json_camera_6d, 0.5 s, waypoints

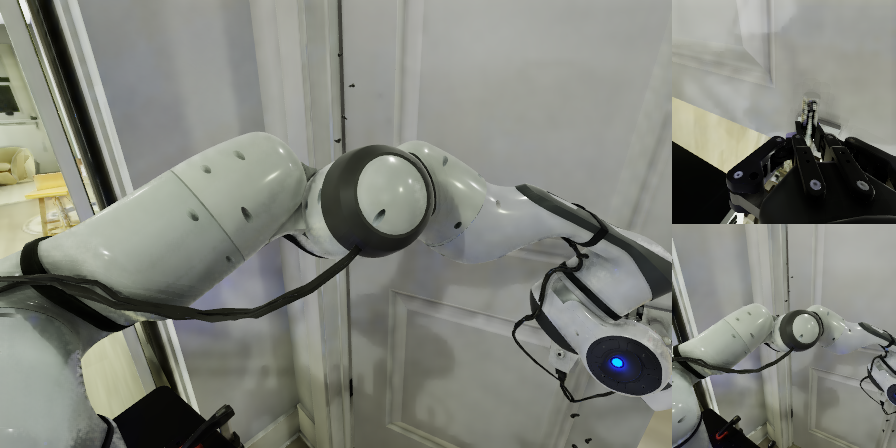R 583 216 631, 68 13 72, 17 -99 2, 19. Camera 738, -3 -92 -40
{"arm": {"position": [0.583, 0.216, 0.631], "rotation": [-0.711, -0.110, 0.694, 0.171, -0.985, 0.019], "gripper": 0.019}}

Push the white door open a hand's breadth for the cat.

{"arm": {"position": [0.476, 0.262, 0.529], "rotation": [-0.675, -0.223, 0.704, 0.254, -0.965, -0.063], "gripper": 0.000}}
